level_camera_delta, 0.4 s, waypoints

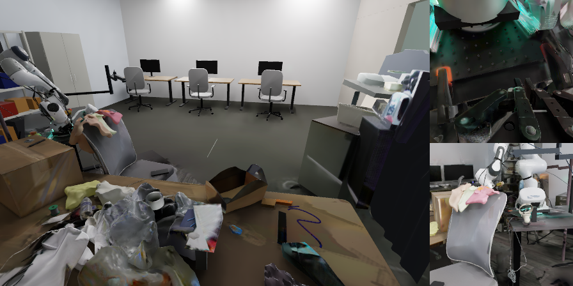R -1169 653 1669, -22 78 59, 91 -5 41, 8. Camera 867, 0 41 91, 100 0 0

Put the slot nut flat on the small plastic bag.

R476406352502513502493
